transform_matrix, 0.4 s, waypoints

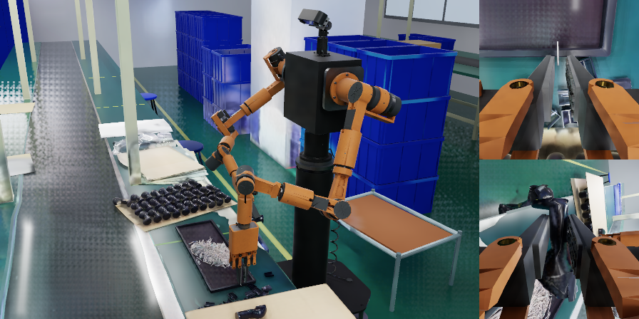R 350 214 121, -8 88 -48, 22 48 85, 16. L 489 446 41, 0 -9 -100, -100 -2 0, 11. Camera 940 1679 915, -32 -88 -34, -94 34 0
right matrix: -0.972 0.224 -0.075 0.350 0.043 0.482 0.875 0.214 0.232 0.847 -0.478 0.121; gripper: 0.016
left matrix: 0.017 -1.000 0.001 0.489 -0.996 -0.017 -0.091 0.446 0.091 0.001 -0.996 0.041; gripper: 0.011

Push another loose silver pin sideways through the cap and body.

right matrix: -0.973 0.220 -0.075 0.351 0.042 0.484 0.874 0.212 0.229 0.847 -0.480 0.118; gripper: 0.000
left matrix: 0.013 -1.000 0.000 0.491 -0.991 -0.013 -0.132 0.453 0.132 0.002 -0.991 0.042; gripper: 0.013
